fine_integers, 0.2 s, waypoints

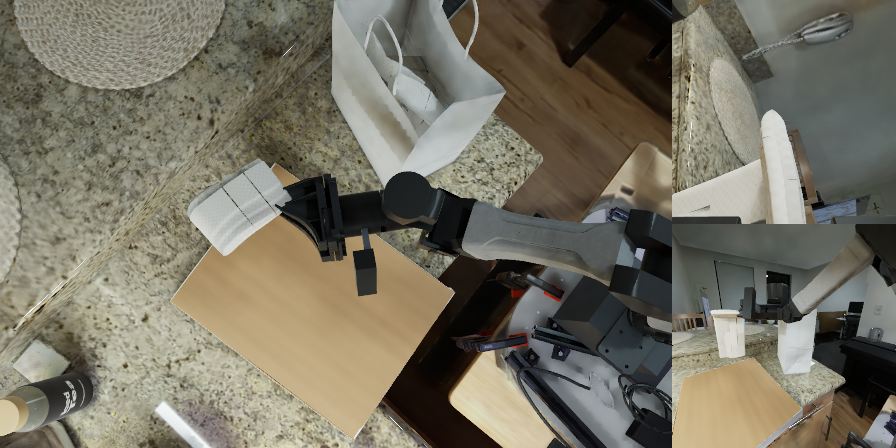R 575 256 309, 68 74 -2, 27 -22 94, 8. Camera 422 309 1066, 8 -11 -99, -78 -63 0
57493,25611,30901,10750,17686,19851,812

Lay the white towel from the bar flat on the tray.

56655,25529,31589,10225,17916,20201,0
